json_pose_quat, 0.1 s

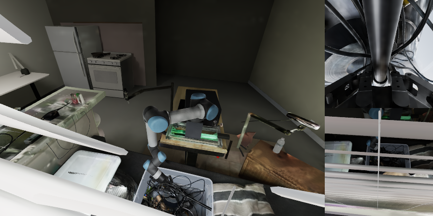R 437 -113 -230, 17 78 -60, -93 33 17, 23. Camera 1152 -27 990, -82 -20 -53, -23 97 0
{"arm": {"position": [0.437, -0.113, -0.230], "rotation": [0.317, -0.483, 0.753, 0.315], "gripper": 0.023}}

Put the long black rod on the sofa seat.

{"arm": {"position": [0.438, -0.114, -0.208], "rotation": [0.316, -0.483, 0.753, 0.315], "gripper": 0.000}}
